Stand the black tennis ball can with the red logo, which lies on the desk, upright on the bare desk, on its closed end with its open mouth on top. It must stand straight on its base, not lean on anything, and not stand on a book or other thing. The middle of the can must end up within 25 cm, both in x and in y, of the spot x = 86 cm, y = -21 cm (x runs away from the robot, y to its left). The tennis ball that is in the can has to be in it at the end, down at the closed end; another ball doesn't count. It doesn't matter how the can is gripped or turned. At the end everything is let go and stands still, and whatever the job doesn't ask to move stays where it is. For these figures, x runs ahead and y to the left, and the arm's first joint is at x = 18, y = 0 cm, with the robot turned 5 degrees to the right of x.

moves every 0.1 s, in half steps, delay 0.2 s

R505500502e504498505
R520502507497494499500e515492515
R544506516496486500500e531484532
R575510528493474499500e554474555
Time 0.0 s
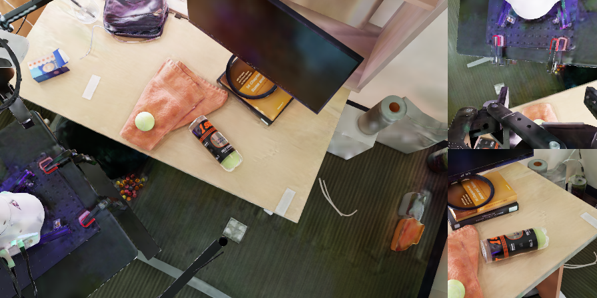C577 R388689308496592462432526569088e331597235

R608516543489466500500e581468581
R636526557486458502500e607464606
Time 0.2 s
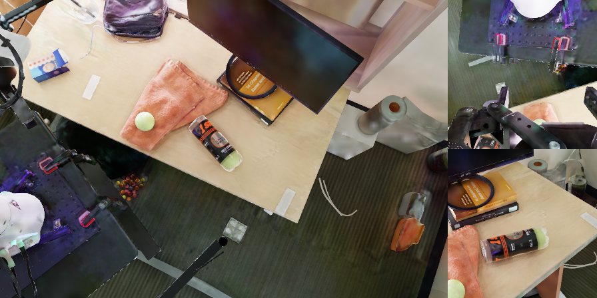C577 R390689309498592461431527567088e332597236

R660540568481452506500e630468629
R679558577477444508500e649480647
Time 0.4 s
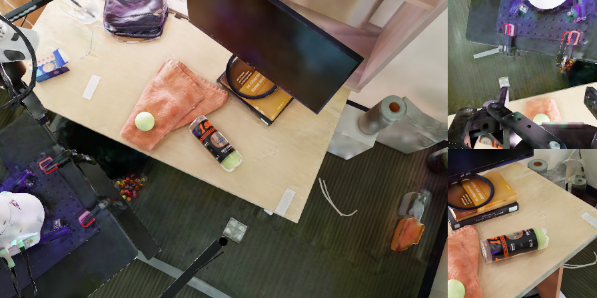C577 R397690311503591459425530560088e336595240

R692580582474440511500e665496660
R702604585472436512500e675516664
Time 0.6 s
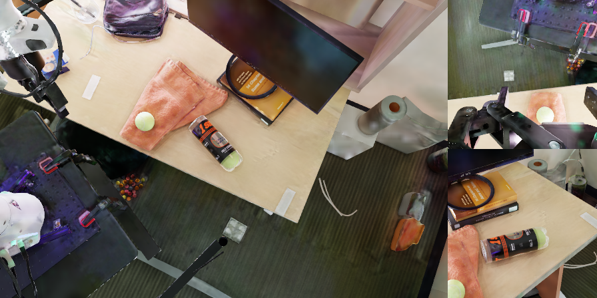C577 R407693314509589456419532549088e344593247

R706626583470432515500e681540666
R704648580468430516500e680564664
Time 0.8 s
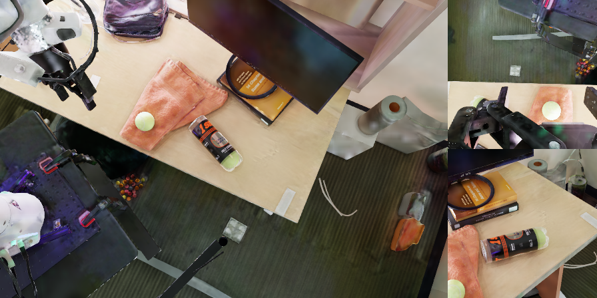C577 R421698319515586452412534533088e354592257

R696666575466428517500e677588657
R686682568466428521500e668608643
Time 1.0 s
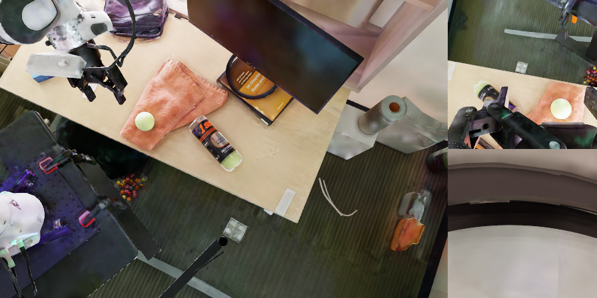C577 R435707323521583449407533515088e366594267

R671694557466428523500e658626628
R653698547466430523500e642636613
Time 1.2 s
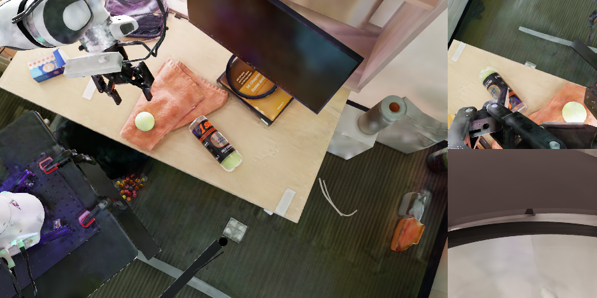C577 R449719327528579446405530495088e377599278

R636696537468434522500e626640596
R614688527470438522500e606638578
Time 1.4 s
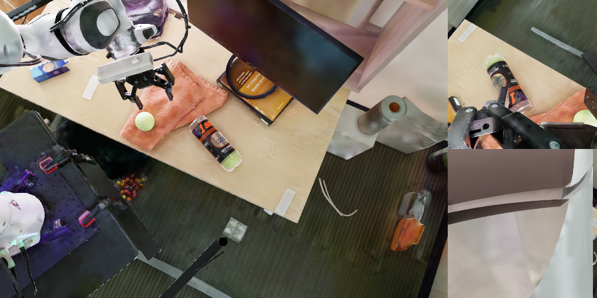C577 R460733330534576445406523475088e388607287

R596670522474446520500e588630562
R577646517479454518500e568614547
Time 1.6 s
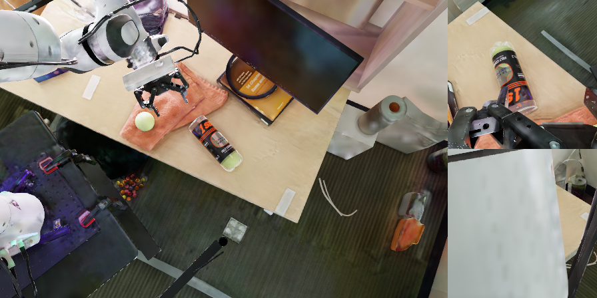C577 R468747331539574444410515458088e397616293

R561614515484462513500e551592532
R548576514491472508500e533564521
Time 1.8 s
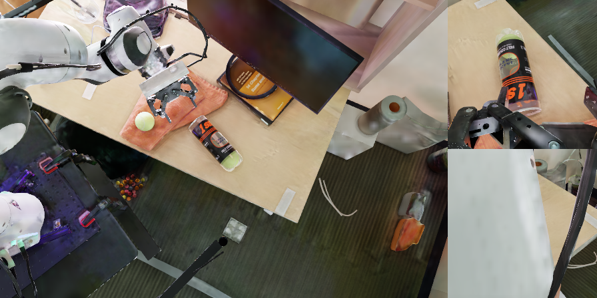C577 R474760331542572444416508446088e403625298

R534540514495482504500e518538512
R526514515499490503500
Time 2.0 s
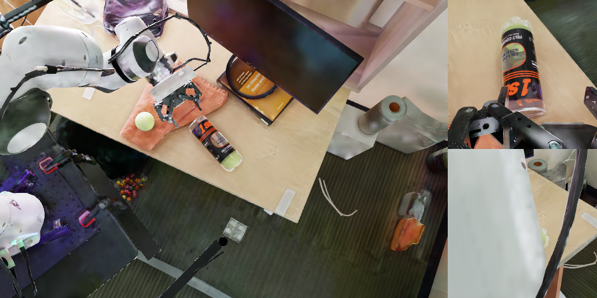C577 R477769331544571445421502439088e407632301

R521500513501494502500
R520498511
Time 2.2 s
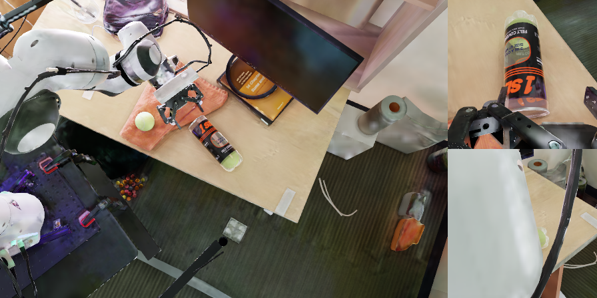C577 R478773331545570445423500436088e408635302

R517500508
R513500505
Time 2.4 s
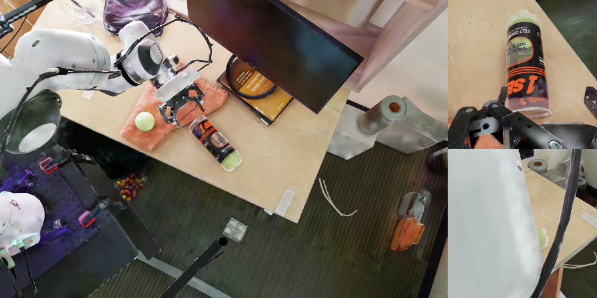C577 R479772332546570445423500436088e409635302

R511502504
R508504503
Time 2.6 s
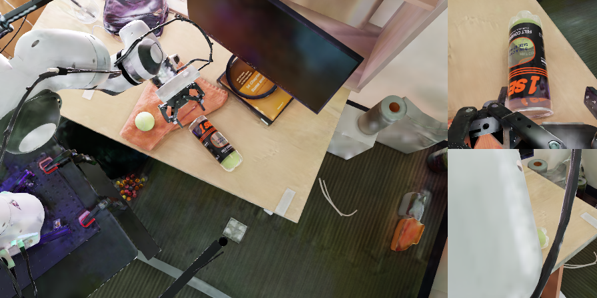C577 R480772333546570446424500435088e409635302

R505504502
R503504501
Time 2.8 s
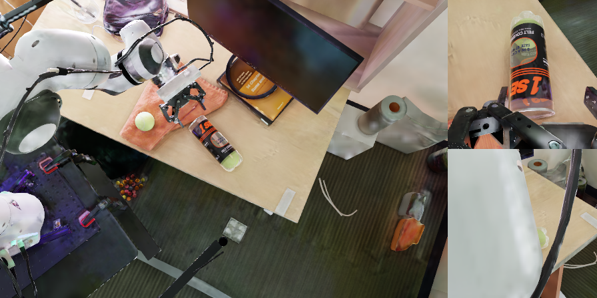C577 R480772333546571446424500435088e409635302

hold
hold
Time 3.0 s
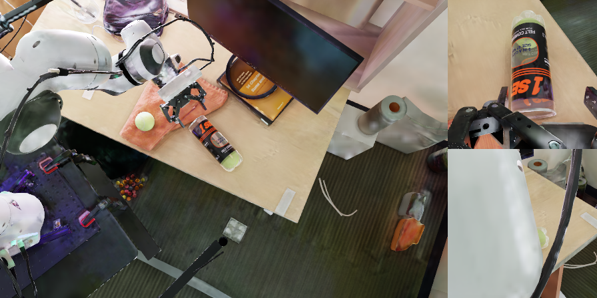C577 R481772333546571446424500435088e409635302

hold
hold
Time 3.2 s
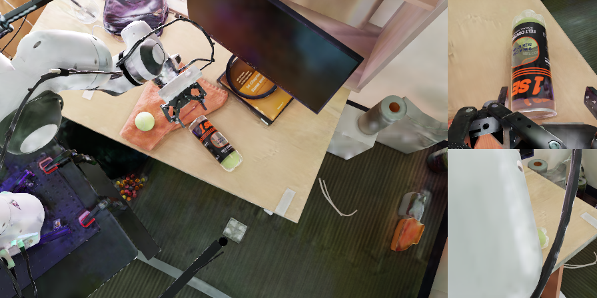C577 R481773333546571447424500435088e409635302

hold
R508526499500498500500
R517556495
R525578492500496500500
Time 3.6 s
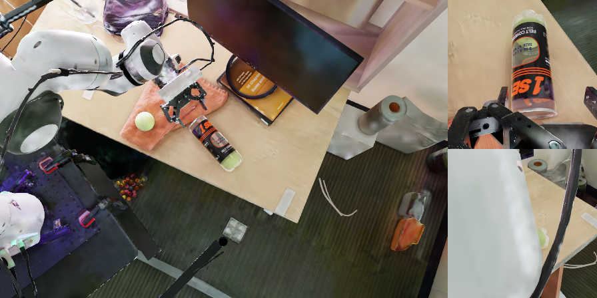C577 R481773333546571447425500434088e409636302

R524590490
R518584492
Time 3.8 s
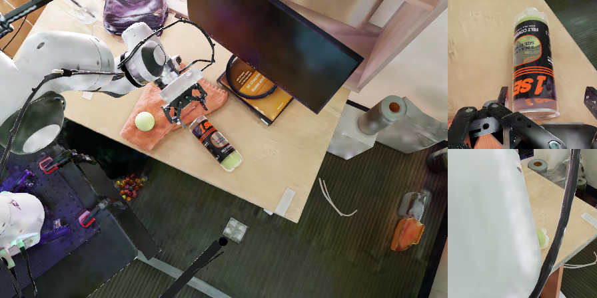C577 R482776333547571447425499433088e410638302

R515572495
R511556500
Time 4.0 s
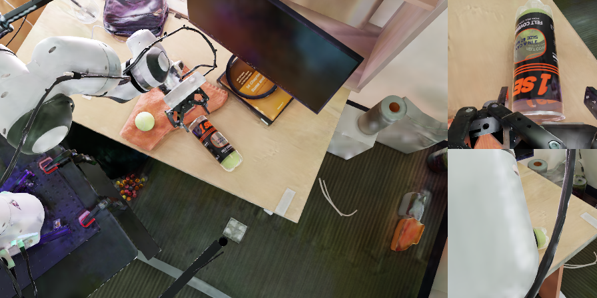C577 R483782331547571448426498432088e412642303

R510542502
R509532501502504495500
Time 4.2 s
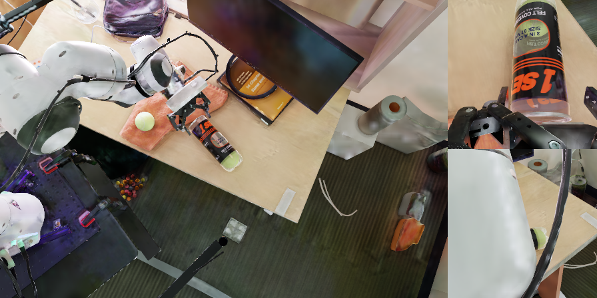C577 R484788331547571447427498432088e413646304

R507526501502504495500
R505518502
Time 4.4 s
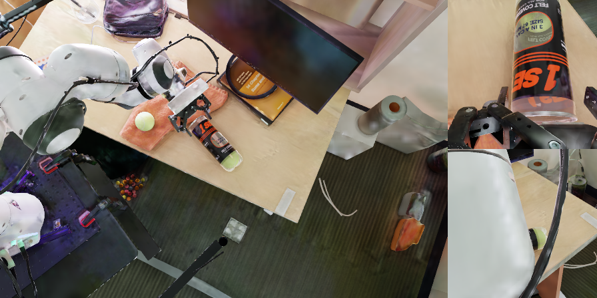C577 R485791330547571447427498432088e414649305

R505516502
R504516500
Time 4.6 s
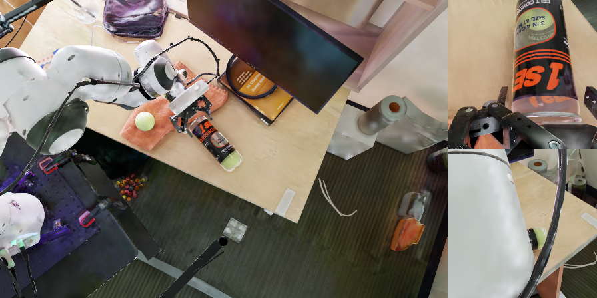C577 R485793330547571447426498432088e414651305

R504518500
R504520498
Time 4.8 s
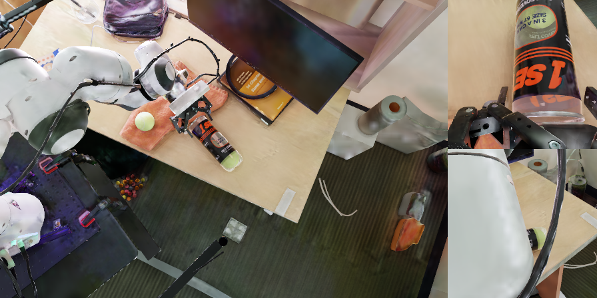C577 R485794330547571447426498432088e415652305

R502516499
R501510502
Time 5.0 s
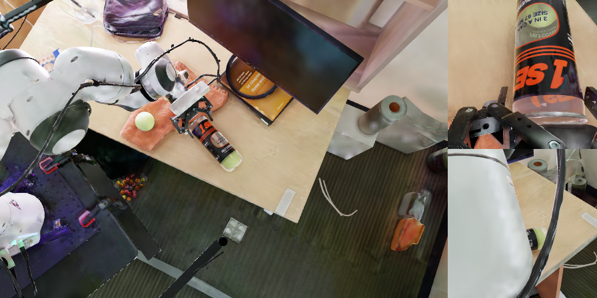C577 R486795330547571447426498432088e415653305

R501504502
hold
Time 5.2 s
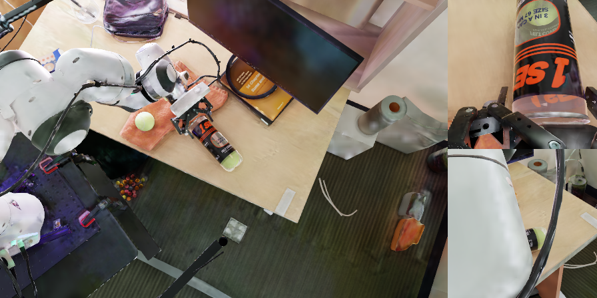C577 R486796330547571447426498432088e415654305

hold
hold
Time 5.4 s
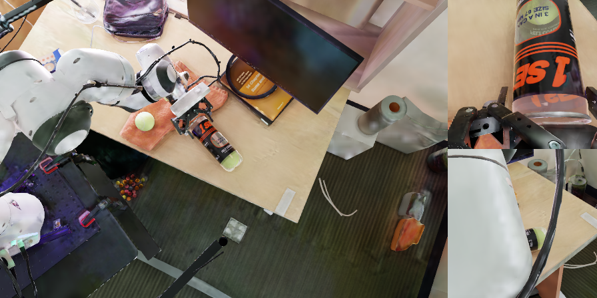C577 R486796330547571447426498432088e415654305

hold
hold
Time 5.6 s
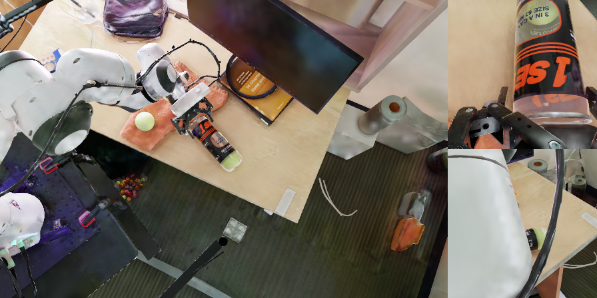C577 R486796330547571447426499433088e415654305

hold
hold
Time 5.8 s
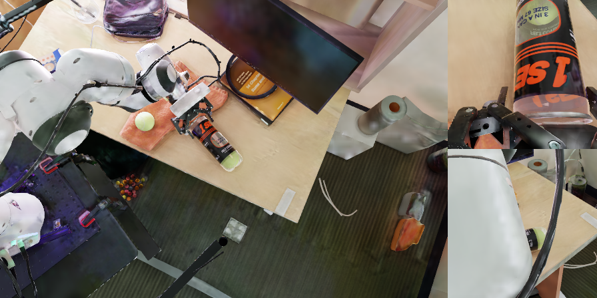C577 R486796330547571447426500433088e415654305

R500500500500498500460
R500500500500498500460
